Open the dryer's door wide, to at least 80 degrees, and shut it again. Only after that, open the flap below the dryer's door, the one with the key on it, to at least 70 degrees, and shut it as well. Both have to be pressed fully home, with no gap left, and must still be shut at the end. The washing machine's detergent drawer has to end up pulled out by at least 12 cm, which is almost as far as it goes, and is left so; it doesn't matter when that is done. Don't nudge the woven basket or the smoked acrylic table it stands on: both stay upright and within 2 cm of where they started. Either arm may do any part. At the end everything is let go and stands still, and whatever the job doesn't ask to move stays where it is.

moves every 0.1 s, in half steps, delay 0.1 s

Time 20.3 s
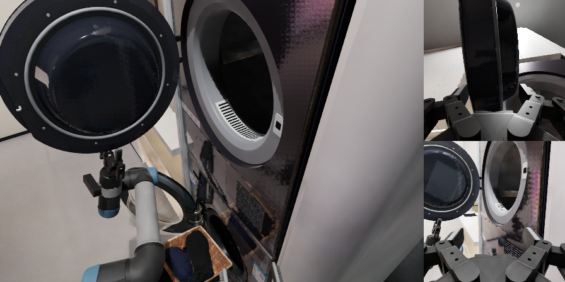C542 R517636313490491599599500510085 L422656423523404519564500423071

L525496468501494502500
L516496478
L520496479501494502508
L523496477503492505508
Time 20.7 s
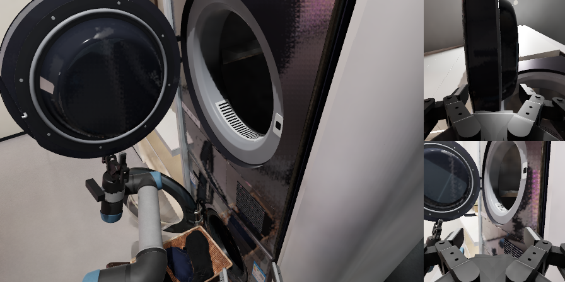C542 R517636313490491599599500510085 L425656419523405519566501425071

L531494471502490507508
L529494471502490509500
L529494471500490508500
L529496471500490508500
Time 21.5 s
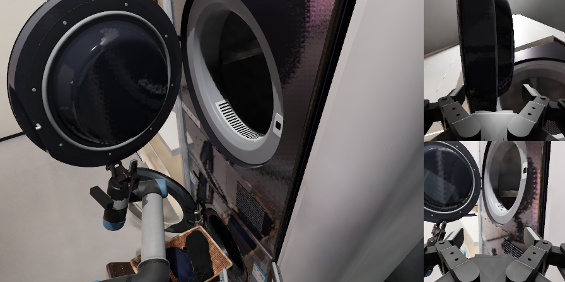C542 R517636313490491599599500510085 L434656412529407522575507434082

L532498475504490509500
L532498475504490509500
L532498475504490507500
L531498477504492507500
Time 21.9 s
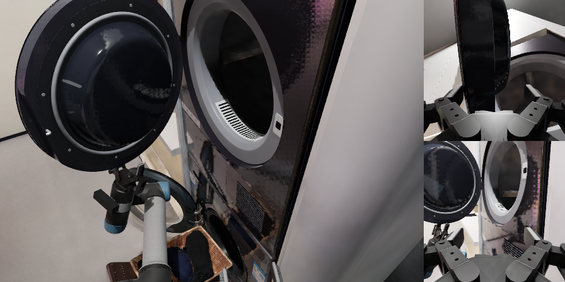C542 R517636313490491599599500510085 L439656409532408522578512439085

L531500477504490509500
L533500478506490510500
L533502478508488510500
L535500478508490510500
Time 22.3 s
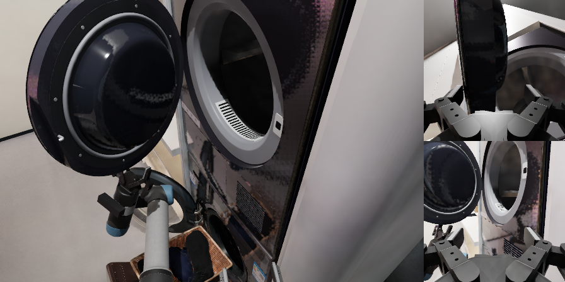C542 R517636313490491599599500510085 L444657406536409522581518444085

L532502480507490512500
L532500480507490512500
L532502482507488514500
L534502482506488516500
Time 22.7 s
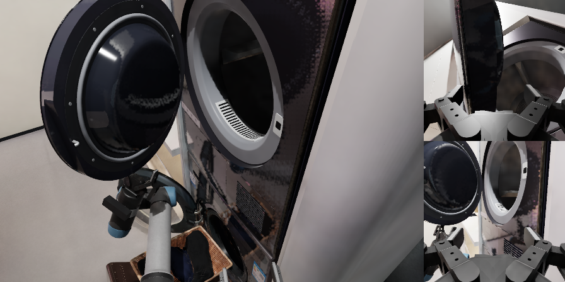C542 R517636313490491599599500510085 L450658404541411521583526451085

L533504484506488516500
L535502485508488517500
L535504485508486517500
L535502485505486518500
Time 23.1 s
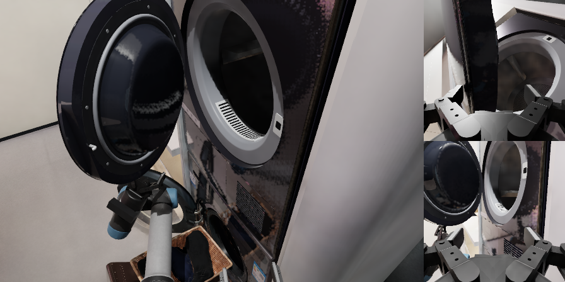C542 R517636313490491599599500510085 L456659402548415522583537459085

L535504487505486520500
L535502487505488520500
L534504489505488520500
L535502487503488519500
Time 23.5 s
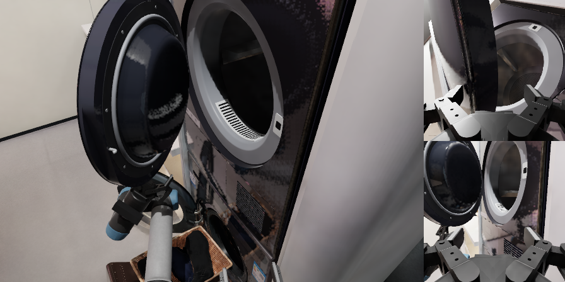C542 R517636313490491599599500510085 L462660401556421524581548467085

L534502489503486519500
L534502489503486519500
L534504490502486521500
L536504491502488521500
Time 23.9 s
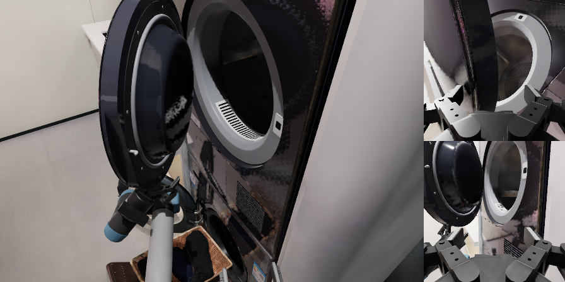C542 R517636313490491599599500510085 L467661400563428528577558475085

L536504491504488522500
L535504493506486522500
L535504495506486524500
L535504495505486526500
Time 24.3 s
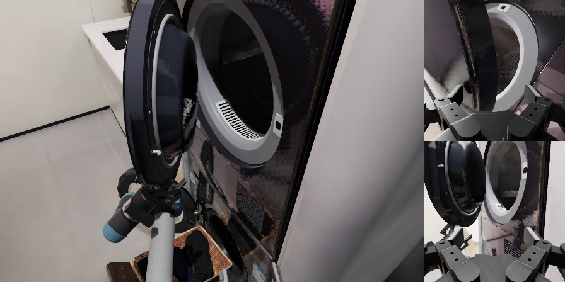C542 R517636313490491599599500510085 L473662400570437533570569483085

L535504495505486526500
L534504497505484528500
L536504497505484528500
L535504499502486530500
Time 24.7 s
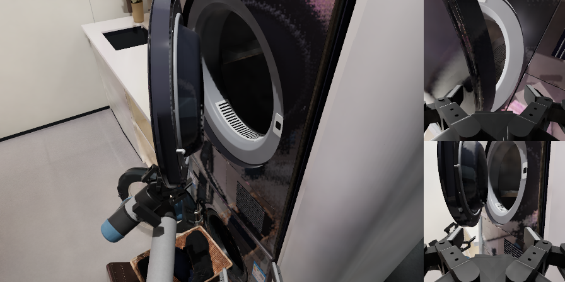C542 R517636313490491599599500510085 L480663401577450539557582492085

L535504499502488530500
L534504499502488532500
L534504499499488533500
L534504499497488532500
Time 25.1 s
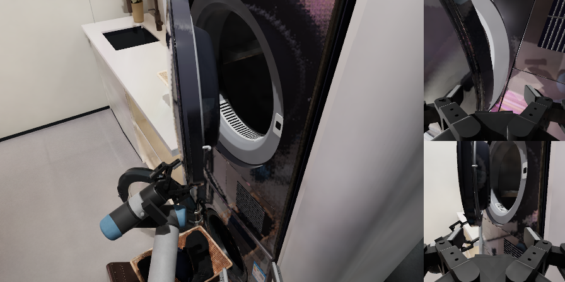C542 R517636313490491599599500510085 L485664402582464545543590495085

L533504501497488532500
L533504501497488532500
L532502503495488534500
L532502503494488536500
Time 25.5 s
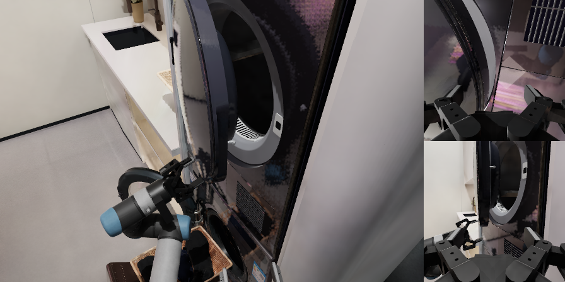C542 R517636313490491599599500510085 L491665403584482552523597495085

L532500505494488538500
L530498504494488538500
L524494502494490529500
L518494501494494521500
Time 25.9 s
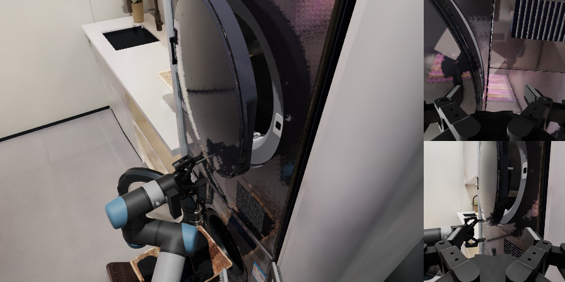C542 R517636313490491599599500510085 L497666405581505559501600491085

L518494503493492525500
L524494504492490531500
L522492504496492524500
L516490502499498510500
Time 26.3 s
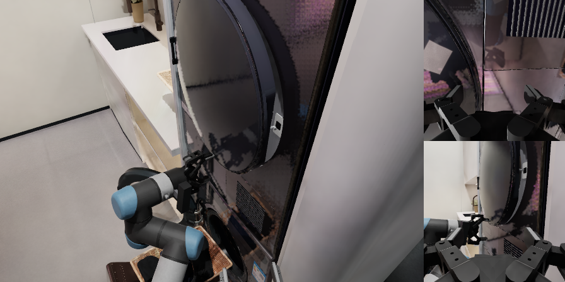C542 R517636313490491599599500510085 L502666407575523562483597485085

L510490501
L512492501
L514494504
L513494506
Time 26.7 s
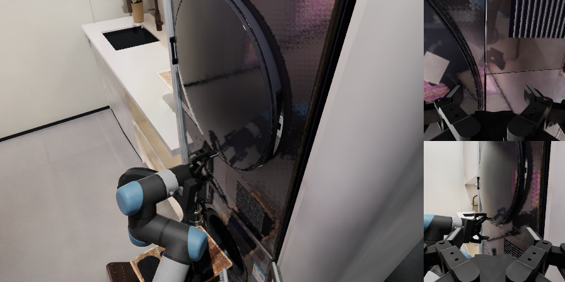C542 R517636313490491599599500510085 L503665407575523562482597485085

L513494506
L513494506
L510496503
L504496499
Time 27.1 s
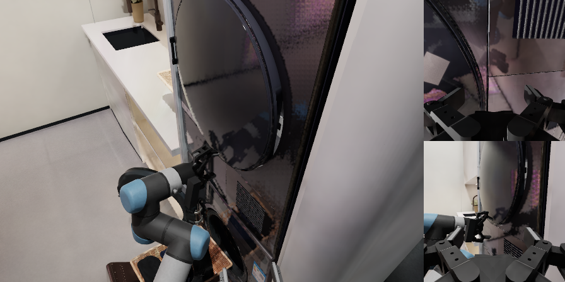C542 R517636313490491599599500510085 L505665409575523562482597485085

L475480487
L450462478
L429448470
L429450470
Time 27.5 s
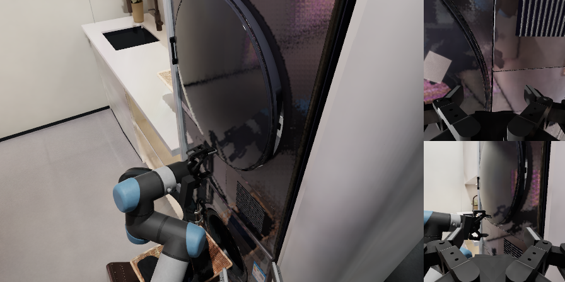C542 R517636313490491599599500510085 L500661407575523562482597485085

L454468479
L480484490
hold
hold
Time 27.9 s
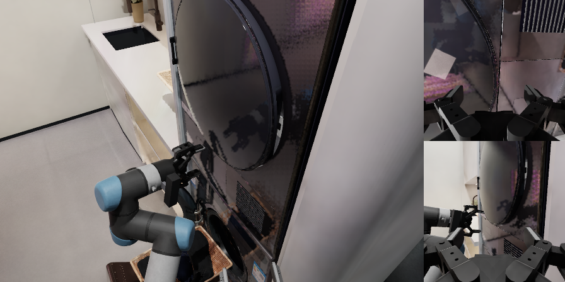C542 R517636313490491599599500510085 L493656404575523562482597485085

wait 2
L497538543498496508500
L485632631493492525500
L470722703488488542500
L474672648492492531500
L479622594494496521500
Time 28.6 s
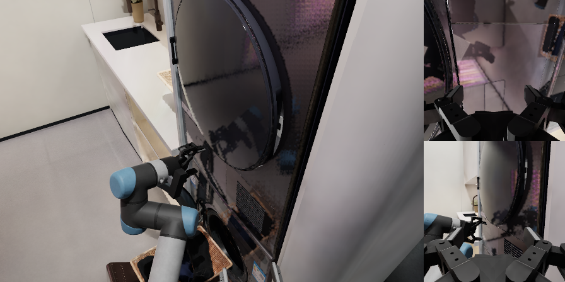C542 R517636313490491599599500510085 L490680426567537564468593480085

L491548533498500508500
L493538527498500508500
L498504501
hold
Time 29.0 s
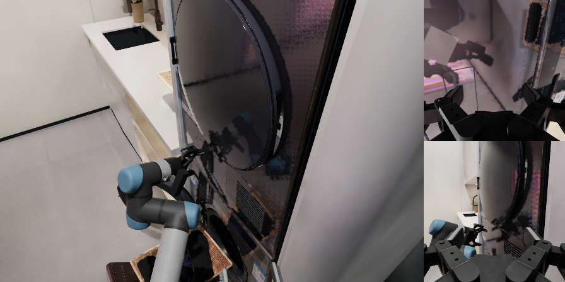C542 R517636313490491599599500510085 L488690434564543564462590478085

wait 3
L506508508499500502500
L510516515497500503500
L516522519496500505500
L513516514
L515514514
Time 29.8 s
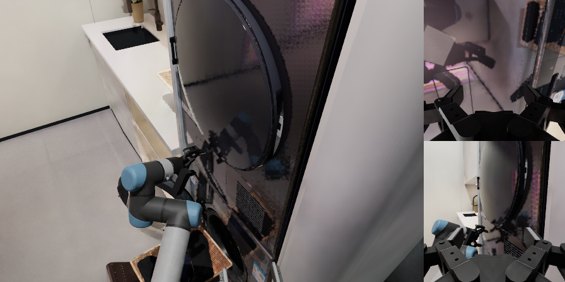C542 R517636313490491599599500510085 L490693437563545563460589477085

L516518517
L521522520
L521522520
L515516514
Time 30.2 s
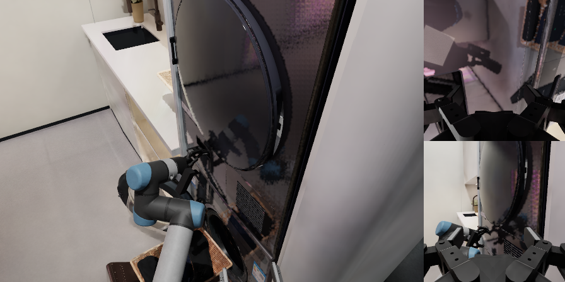C542 R517636313490491599599500510085 L492696440563545564460589477085

L509510506
L504504501
L500504500504500493500
L495504496509500484500
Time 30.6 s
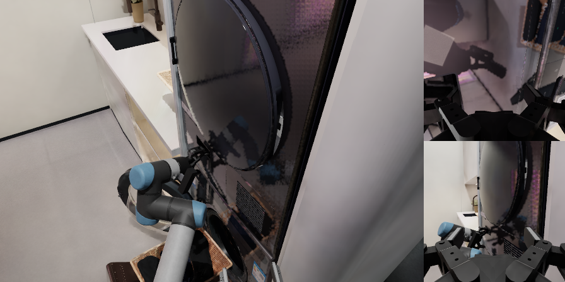C542 R517636313490491599599500510085 L494697441563545564460589477085

L489506493513500475500
L486506490516500471500
L486506490517500469500
L486506490517500469500
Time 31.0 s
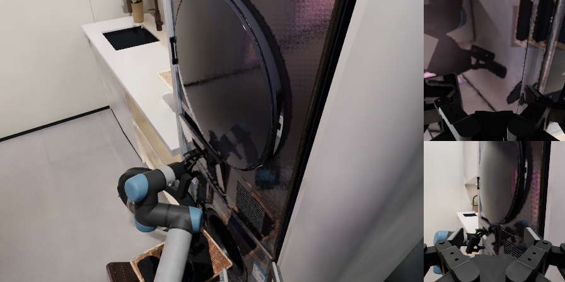C542 R517636313490491599599500510085 L492697440568529567474595486085

L486508492515500469500
L486510492517500469500
L488512492514500471500
L488512492516500471500
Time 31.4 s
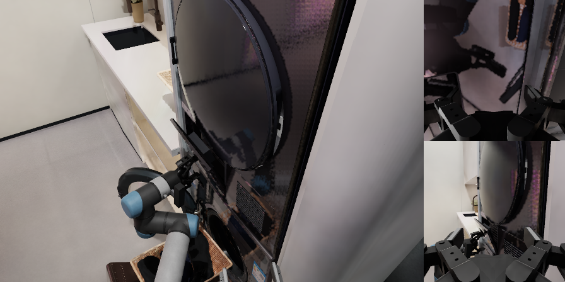C542 R517636313490491599599500510085 L489698438572505569495600498085

L487514494514500471500
L487514494516500471500
L489516495514500473500
L489516495514500473500
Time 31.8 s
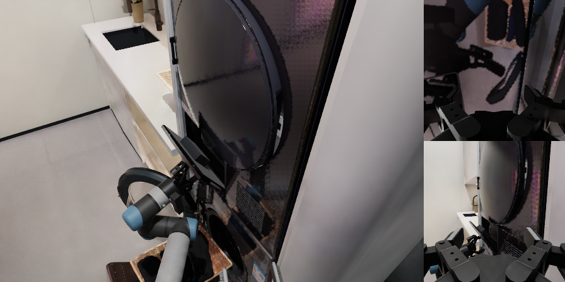C542 R517636313490491599599500510085 L487700437571487569511599507085

L488518497514500473500
L488518497514502473500
L494514498509502482500
L496512499509500484500
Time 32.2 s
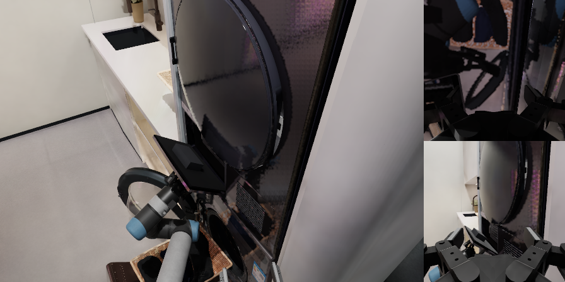C542 R517636313490491599599500510085 L485702435568467566529594517085

L496512499508500486500
L496514499509500484500
L496512499506500485500
L498512499506500485500
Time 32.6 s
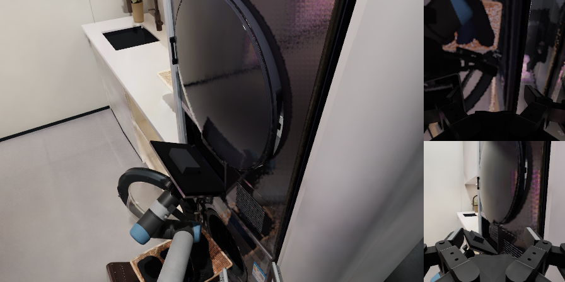C542 R517636313490491599599500510085 L484704435564458564537590522085

L498512499506500485500
L500510500506502487500
L500510500505500489500
L500508500505500491500
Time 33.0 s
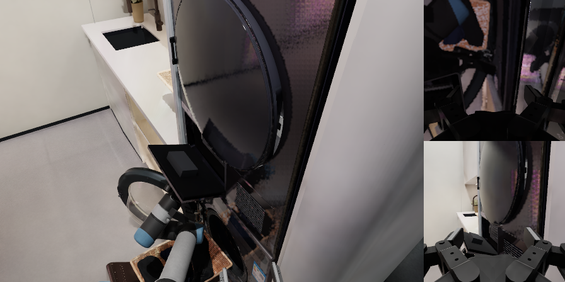C542 R517636313490491599599500510085 L483705435561451563544586525085

L500508500505500491500
L500506500505502491500
L500508500504502493500
L502506501504500493500
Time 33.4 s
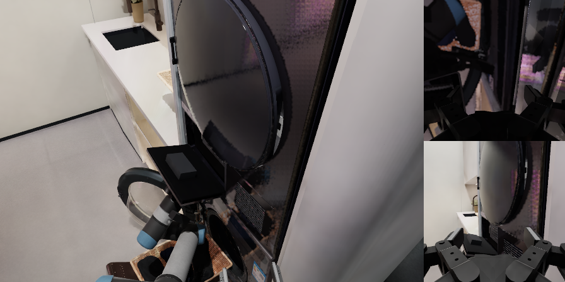C542 R517636313490491599599500510085 L482707434558445561549582528085

L502504501
L502504501502500494500
L502506501502502494500
L502506501504500493500
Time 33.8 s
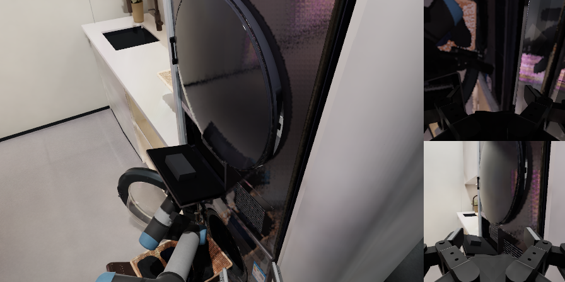C542 R517636313490491599599500510085 L482707434556443560551581529085

L502506501504500493500
L500506500504500495500
L500506500504502495500
L502506501504500495500
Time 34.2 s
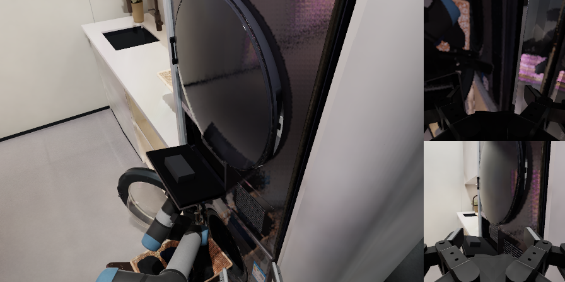C542 R517636313490491599599500510085 L482708434554439558554578531085

L502504501504500493500
hold
hold
hold
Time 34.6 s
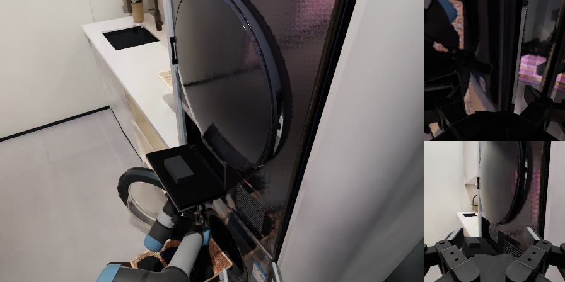C542 R517636313490491599599500510085 L482709434552436557557575533085

hold
L500490500493500511500
L500480500486500521500
L500474500483500531500
L502476501483500531500
